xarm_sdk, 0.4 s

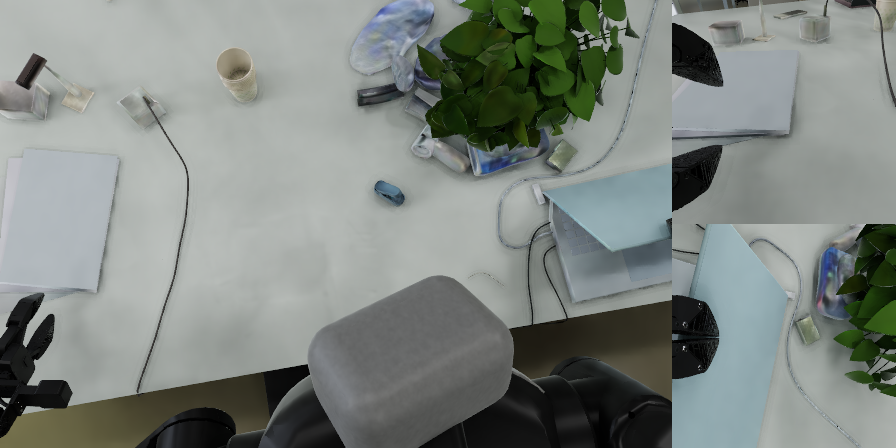R 212 -575 206, 42 11 -90, 25 -97 0, 0. L 277 617 68, 74 -19 -64, -62 16 -77, 60. Camera 156 48 1130, 17 -3 -98, -18 -98 0
right.set_servo_cartesian([211.5, -575.5, 206.5, 179.9, -25.5, 14.7])
right.set_gripper_position(0)
left.set_servo_cartesian([276.9, 617.5, 67.7, -129.8, -0.1, -104.5])
left.set_gripper_position(550)

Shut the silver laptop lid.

right.set_servo_cartesian([169.1, -574.6, 167.9, 180.2, -25.3, 14.7])
left.set_servo_cartesian([277.0, 617.6, 67.7, -129.8, 0.0, -104.5])
left.set_gripper_position(554)
